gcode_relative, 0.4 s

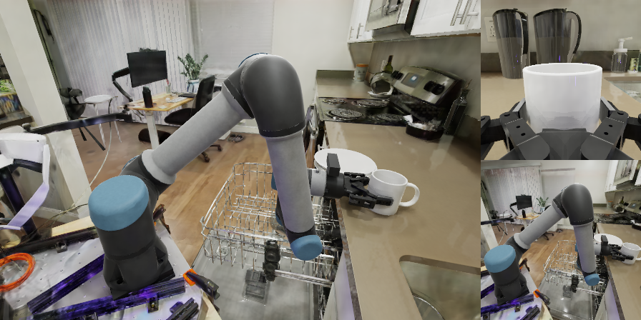R 593 -296 49, 62 -78 -1, -78 -62 0, 80. Camera -33 -489 405, 53 72 -44, 81 -59 0

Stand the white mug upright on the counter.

G91 G1 X0.3 Y-0.2 Z-1.2 A0.1 B0.3 C0.0 S85.0
